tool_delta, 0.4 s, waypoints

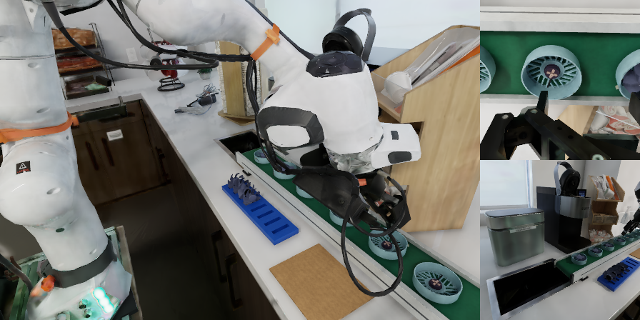R 229 396 441, 34 93 15, -45 2 89, 80. Camera 488, -5 48 88, 100 10 0

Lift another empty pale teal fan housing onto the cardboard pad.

R500459511500501498499
